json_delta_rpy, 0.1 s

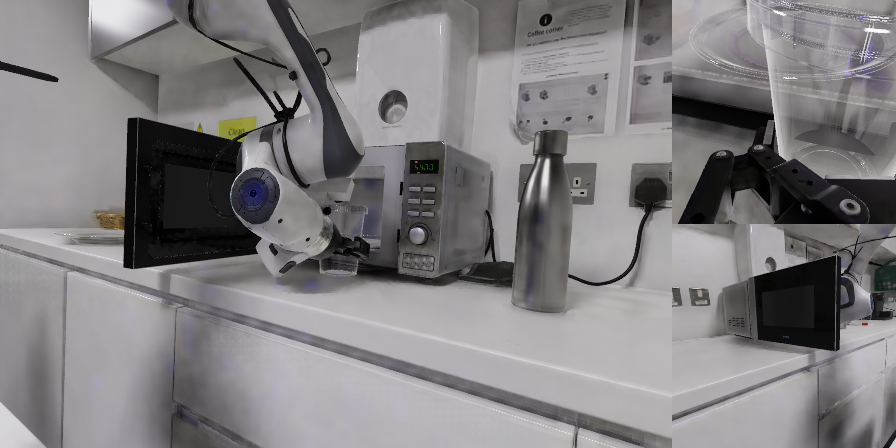R 632 1 38, 92 25 -30, 27 -96 1, 85. Camera -28 -469 131, 80 59 -4, 60 -80 5

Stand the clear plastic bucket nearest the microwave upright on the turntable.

{"arm": {"grip": 0.50}}
